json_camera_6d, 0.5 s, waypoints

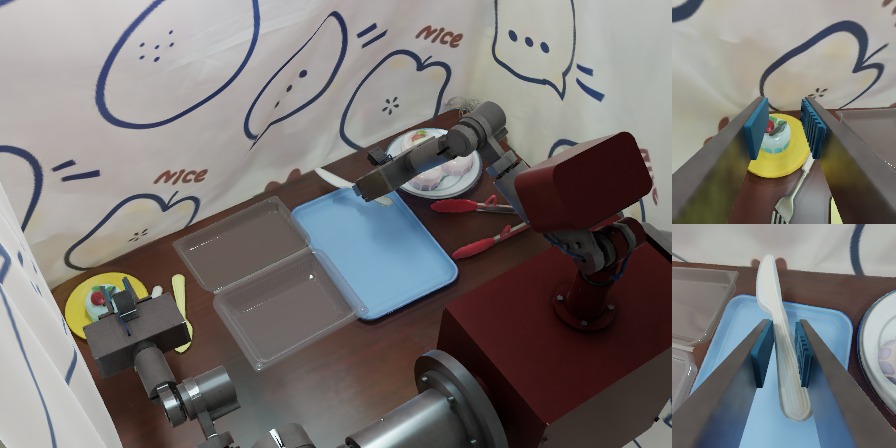R 55 -73 1598, -49 20 85, 72 -46 52, 19. L -365 111 1395, -45 -49 74, 88 -36 30, 30. Camera 1274, 0 -64 -77
{"right": {"position": [0.055, -0.073, 1.598], "rotation": [-0.496, -0.865, -0.081, 0.717, -0.460, 0.524], "gripper": 0.019}, "left": {"position": [-0.365, 0.111, 1.395], "rotation": [-0.115, -0.793, -0.598, 0.884, -0.356, 0.303], "gripper": 0.030}}

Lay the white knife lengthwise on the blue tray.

{"right": {"position": [0.068, -0.030, 1.586], "rotation": [-0.269, -0.963, 0.025, 0.901, -0.242, 0.360], "gripper": 0.016}, "left": {"position": [-0.365, 0.111, 1.395], "rotation": [-0.115, -0.793, -0.598, 0.884, -0.356, 0.303], "gripper": 0.030}}
